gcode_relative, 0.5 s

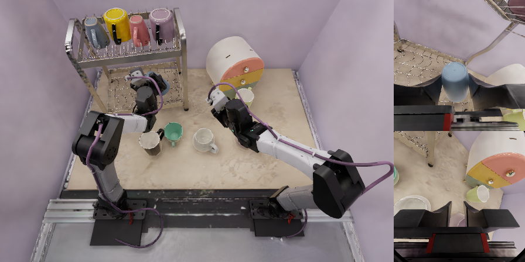R 363 -111 167, 85 26 -46, 48 -75 45, 33. L 526 202 184, 99 16 3, 14 -89 44, 64. Camera -114 10 858, 49 -1 -87, 0 -100 1

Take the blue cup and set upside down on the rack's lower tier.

T1 G91 G1 X33.2 Y-27.8 Z0.9 A5.5 B7.1 C-3.7 S33.7
T2 G91 G1 X50.5 Y21.6 Z-19.7 A8.4 B3.5 C3.5 S22.5
